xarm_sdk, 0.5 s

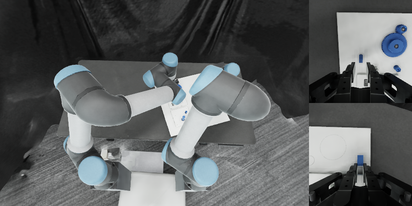R 585 -388 40, 37 11 -92, 30 -95 0, 11. L 494 -101 80, 0 0 -100, 28 -96 0, 22. Camera -92 -42 1046, 46 2 -89, 1 -100 -2
right.set_servo_cartesian([584.6, -388.4, 39.7, 179.9, -22.7, 17.5])
right.set_gripper_position(106)
left.set_servo_cartesian([493.7, -100.7, 80.5, -179.9, 0.2, 16.5])
left.set_gripper_position(225)

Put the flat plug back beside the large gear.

right.set_servo_cartesian([585.9, -388.8, 38.1, 179.7, -22.9, 17.6])
right.set_gripper_position(29)
left.set_servo_cartesian([493.8, -100.5, 80.3, -179.9, 0.3, 16.5])
left.set_gripper_position(226)
